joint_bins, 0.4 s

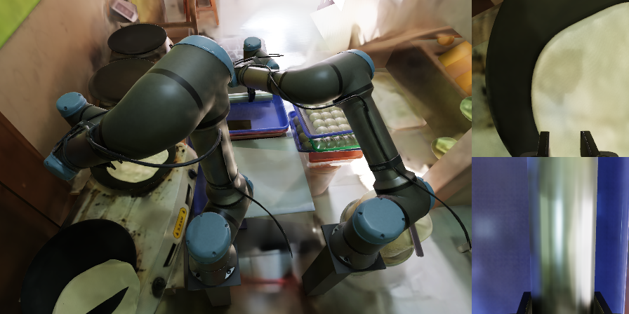R joints -64 -145 -60 -60 86 -64, 805 1 110, 11 -1 -99, 99 0 11, 48. L joints -29 -99 -119 -53 87 10, 365 569 208, 7 -3 -100, 76 -64 7, 28. Camera -260 182 1013, 60 -6 -80, -10 -99 0

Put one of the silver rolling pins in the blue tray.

128 128 128 128 128 128 21 128 128 128 128 128 128 80
